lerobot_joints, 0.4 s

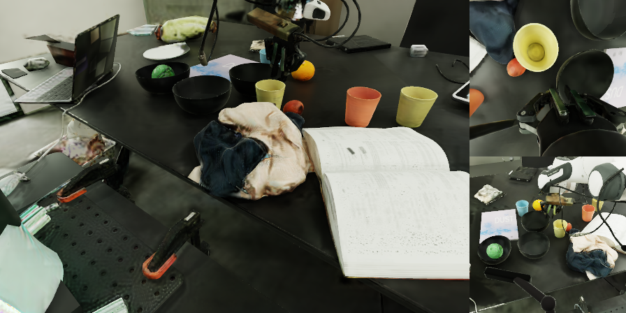R joints 2 56 7 -74 5 132 11, 751 125 72, 3 18 -98, 14 97 18, 32. Camera 53 -317 378, 60 54 -59, 65 -76 -2
{"j1.pos": 2.0, "j2.pos": 55.6, "j3.pos": 6.7, "j4.pos": -73.6, "j5.pos": 5.2, "j6.pos": 132.5, "j7.pos": 10.7, "grip.pos": 37}

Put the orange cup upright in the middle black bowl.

{"j1.pos": -0.2, "j2.pos": 50.6, "j3.pos": 4.2, "j4.pos": -76.0, "j5.pos": 2.0, "j6.pos": 128.4, "j7.pos": 4.8, "grip.pos": 36}
